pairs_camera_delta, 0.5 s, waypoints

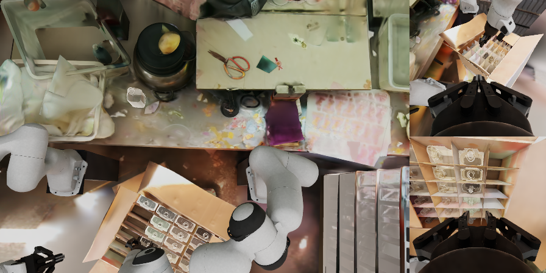R -255 452 1290, -1 -8 100, -89 -45 -5, 42. L -531 442 1096, 51 3 86, 22 96 -16, 1. Camera 1456, 0 -17 -99

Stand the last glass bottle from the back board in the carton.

R: position x=+30 y=-19 z=-52 rotation rx=+0.2 ry=+3.1 rz=+1.0 | L: position x=+0 y=+0 z=+0 grip=-1
